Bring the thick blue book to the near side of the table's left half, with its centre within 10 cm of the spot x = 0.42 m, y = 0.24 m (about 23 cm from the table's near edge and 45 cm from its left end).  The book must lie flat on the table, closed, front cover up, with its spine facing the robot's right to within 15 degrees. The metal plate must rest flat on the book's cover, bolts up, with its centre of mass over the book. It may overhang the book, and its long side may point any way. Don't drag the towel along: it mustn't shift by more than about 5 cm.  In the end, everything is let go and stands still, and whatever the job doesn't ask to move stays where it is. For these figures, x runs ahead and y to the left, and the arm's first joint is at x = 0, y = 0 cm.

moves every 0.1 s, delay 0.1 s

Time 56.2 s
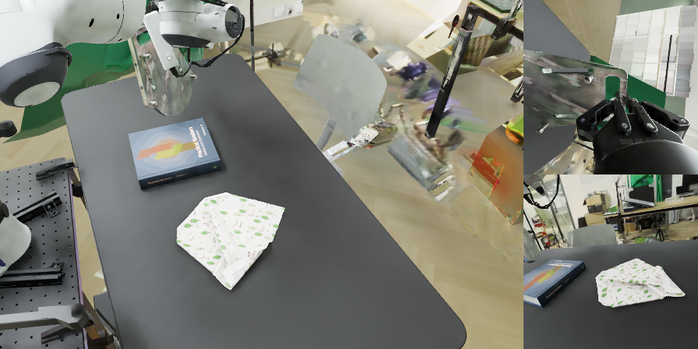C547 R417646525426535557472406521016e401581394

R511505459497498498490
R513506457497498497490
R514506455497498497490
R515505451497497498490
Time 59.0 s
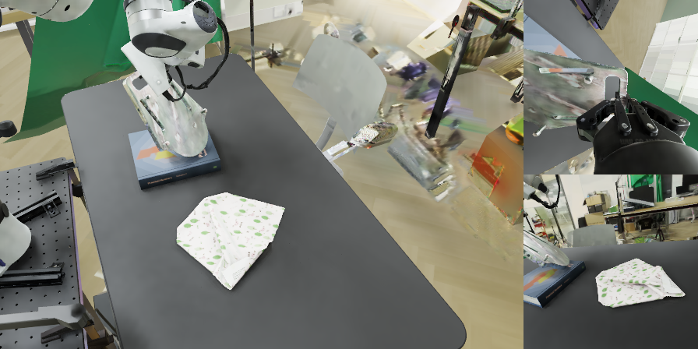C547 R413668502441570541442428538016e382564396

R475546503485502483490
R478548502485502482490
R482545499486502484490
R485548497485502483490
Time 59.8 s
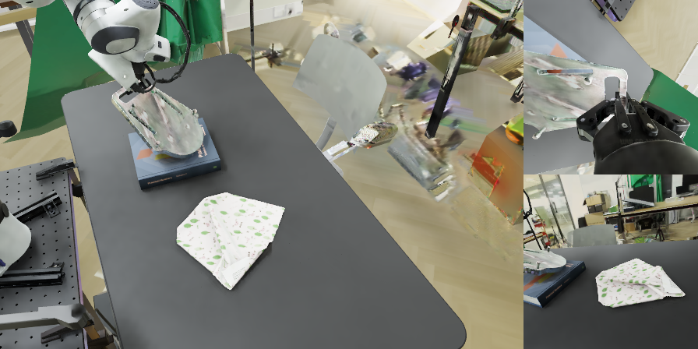C547 R398690512467592522424461552016e374562411

R499550492487502483490
R501551491488501483490
R504549490489501484490
R506546489490501485490
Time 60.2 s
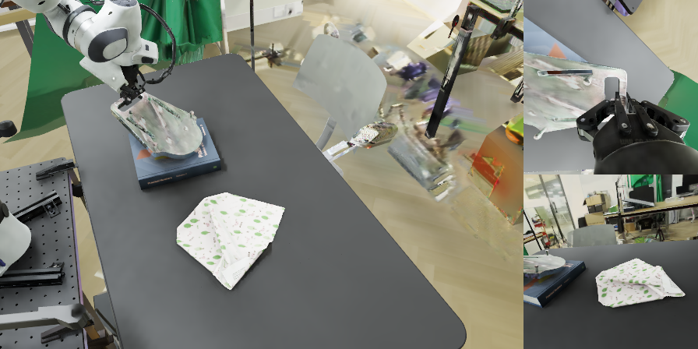C547 R395701513480597512420476555016e374564418

R508536488492501489490
R510531488494501490490
R511527487494501491490
R511527487495500491490
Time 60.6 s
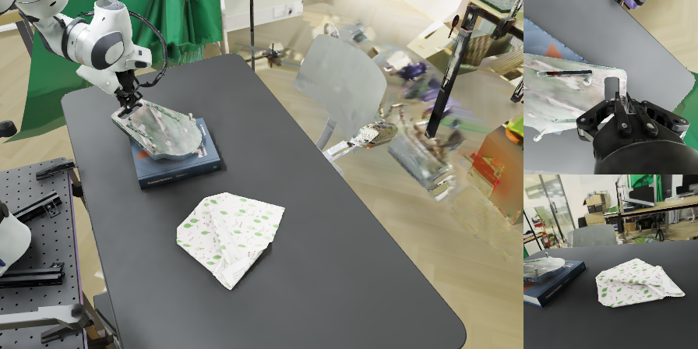C547 R394710514490599505419489557016e375567425

R510525487495500492490
R509520487496500494490
R509519487496500494490
R509519486496499494490
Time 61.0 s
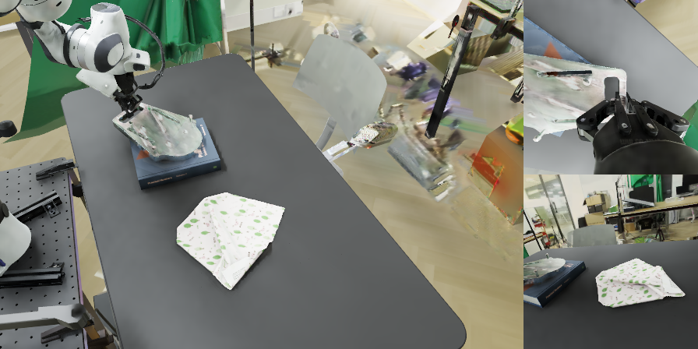C547 R394713514494600503419493558016e375569429

R509520486496499493490
R509521486496499493490
R509518486497499494490
R509515486497499495490
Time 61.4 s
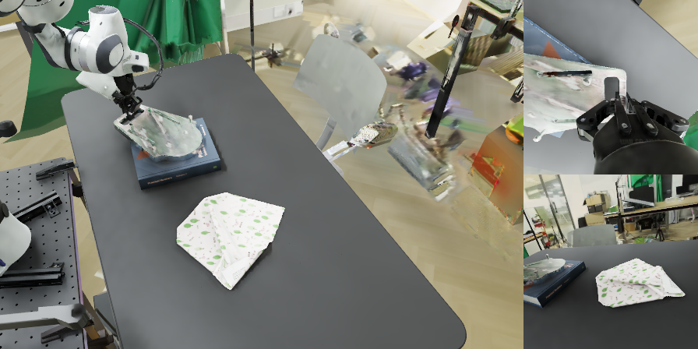C547 R394716514497600500419498558016e375570431

R509513485498499496490
R509512485498498496490
R508511485498498497490
R508511485498498497490
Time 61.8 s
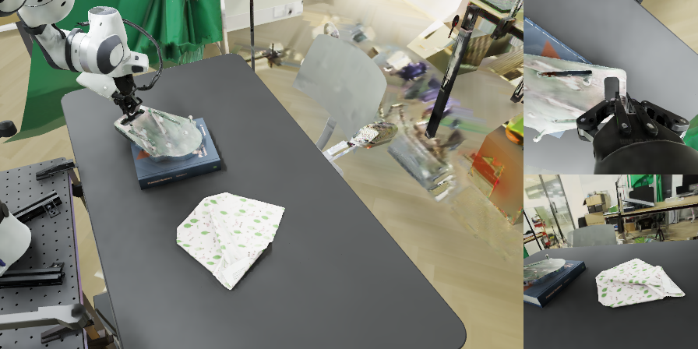C547 R394717514498600499419499559016e375570432

R507509486499498497490
R506508487499498497490
R505508487499498498490
R503506489
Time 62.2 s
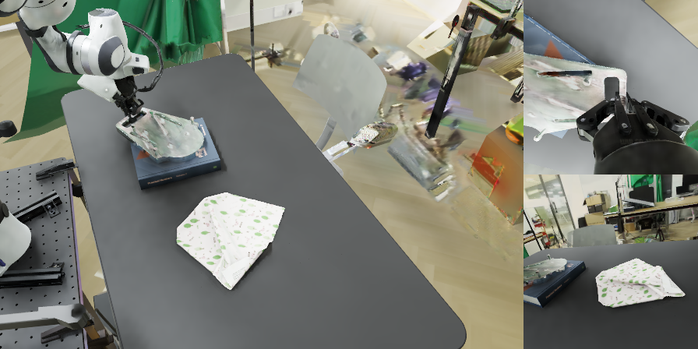C547 R395718513500600499419500558016e375570432

R501505491
R500505492
R500504492499499500518
R500504492499499500518
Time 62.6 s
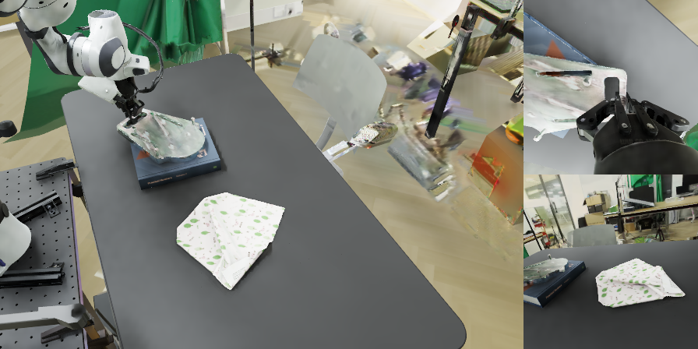C547 R396718513500600499419501558016e375570432

R500504492499499500518
R497503495499499500509
R495502497
R496501499
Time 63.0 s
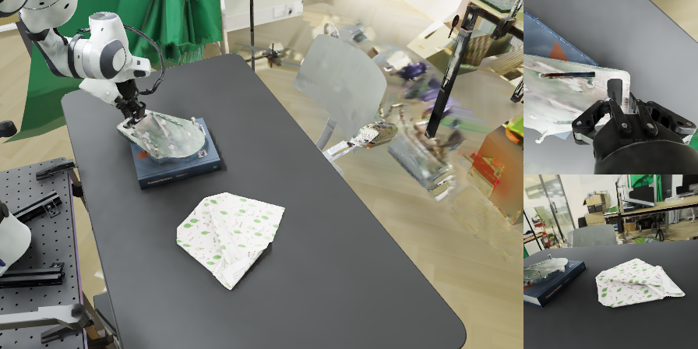C547 R397719511501600498418502558034e375570432

R497500500
R497499501
R498499502
R498499502
R499499502
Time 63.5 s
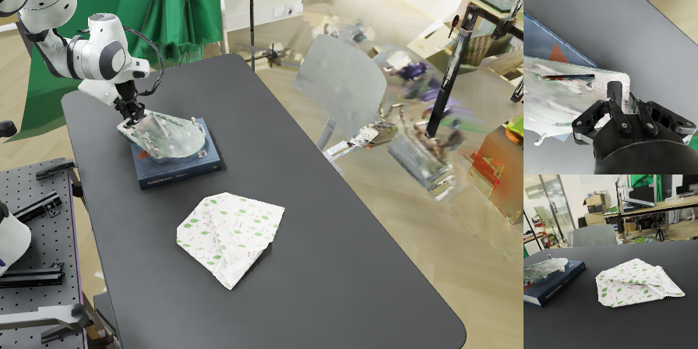C547 R396719510501600498418502557034e375570432

hold
hold
R500483501
R500467500
R499451499
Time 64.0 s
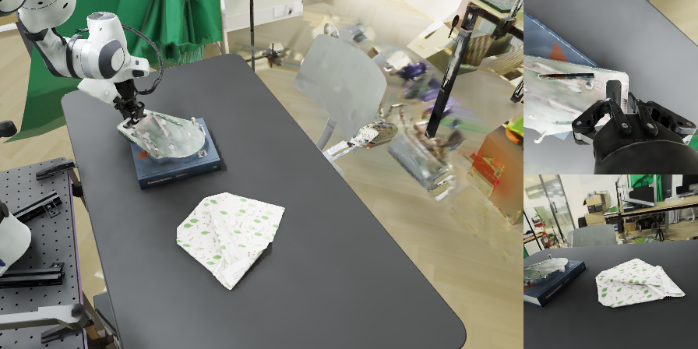C547 R396718511501600499418502557034e374569431

R498441496
R497436491
R495434487
R493433484
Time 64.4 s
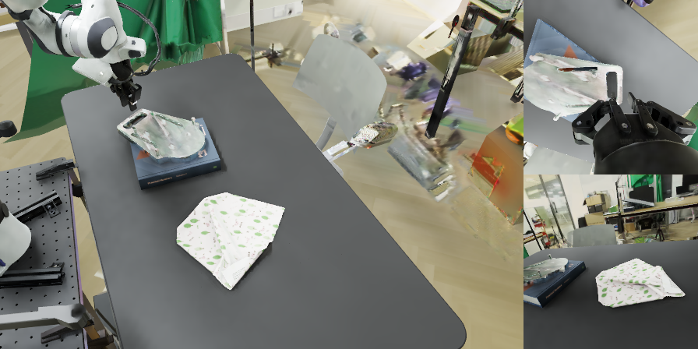C547 R397702513502600499419502558034e366563425

R492433482
R493452485
R495472488
R495491491
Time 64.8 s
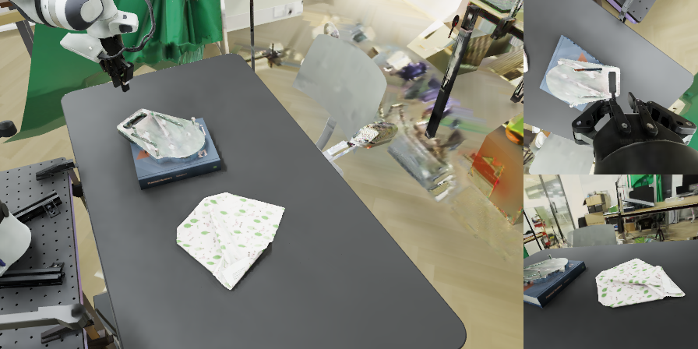C547 R396684510503600499419503558034e353557417

R496501494500499503500
R496504496500499504500
R497503498500499504500
R498501500500499503500
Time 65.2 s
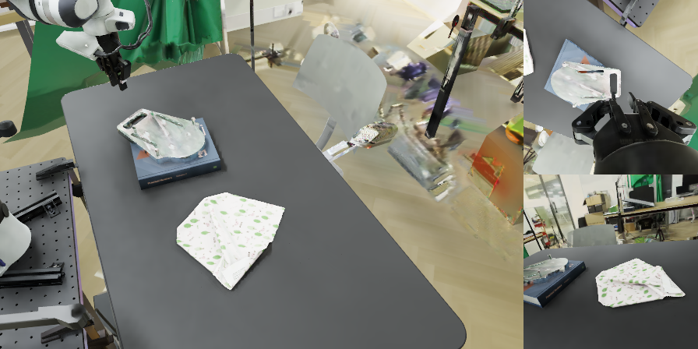C547 R395682508503600498419504558034e350556415

R498500501
R498500502
R498500502
R499500502
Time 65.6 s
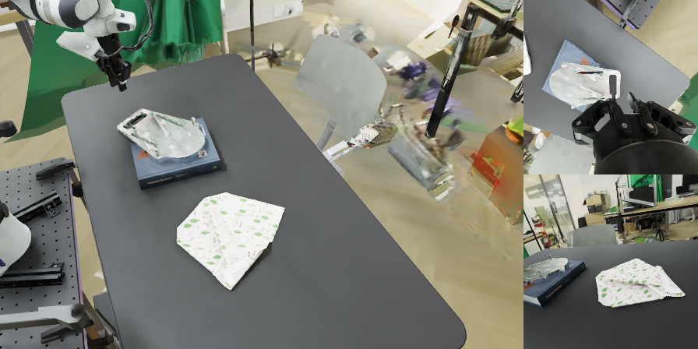C547 R395683508501600498418502558034e350556415

R500500502
R501500502
R501500502
R501500502
R501500502
hold
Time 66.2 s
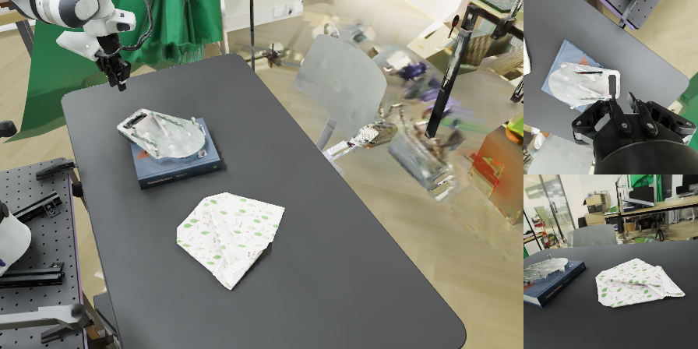C547 R394683508501600498418502558034e350556416

hold
hold
hold
hold
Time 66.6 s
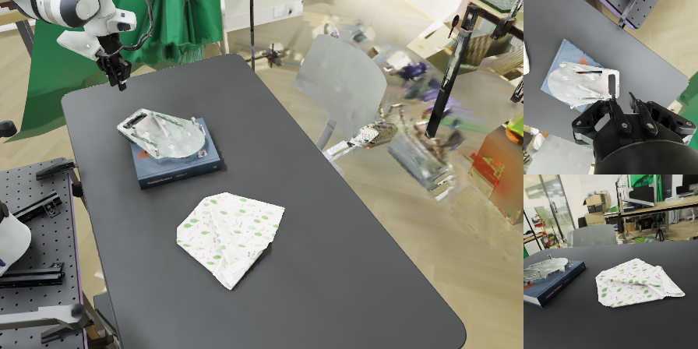C547 R394683508500600498418501558034e351556416

hold
hold
hold
hold
